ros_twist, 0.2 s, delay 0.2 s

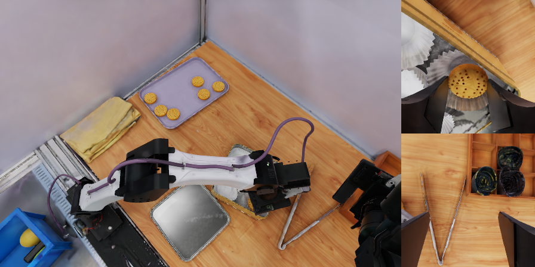R 468 -196 274, 82 -7 -57, 5 -98 19, 86. L 362 -41 32, 15 -29 -95, -54 -83 16, 48. Camera 156 2 764, 31 30 -90, 71 -71 0

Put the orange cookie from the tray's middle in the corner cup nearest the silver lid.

right_twist: {linear: {x: 0.000, y: 0.000, z: 0.000}, angular: {x: 0.00, y: 0.00, z: 0.00}}
right_gripper: {position: 0.086}
left_twist: {linear: {x: 0.000, y: 0.000, z: 0.013}, angular: {x: 0.00, y: 0.00, z: 0.00}}
left_gripper: {position: 0.063}
